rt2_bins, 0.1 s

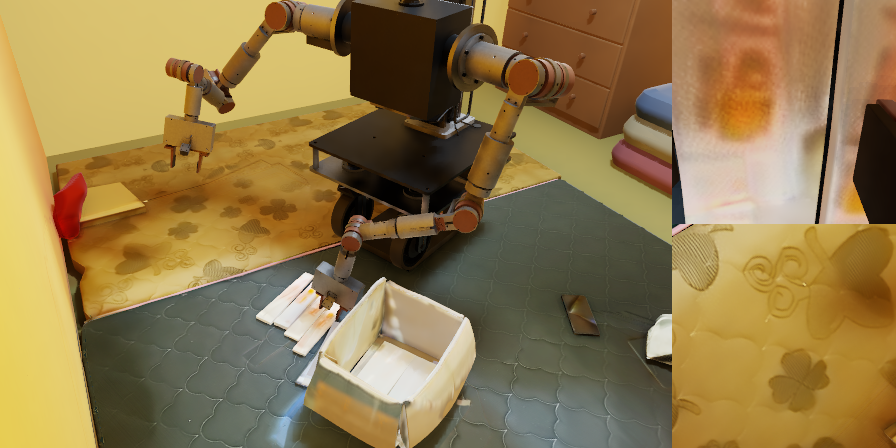R 460 -451 359, 29 -1 -96, 61 -77 20, 72. L 376 77 25, 5 -23 -97, 20 -95 23, 51. Camera 1320 938 1210, -62 -55 -56, -66 75 0

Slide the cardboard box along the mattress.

0 128 128 128 128 128 128 2 128 127 129 127 128 128 50
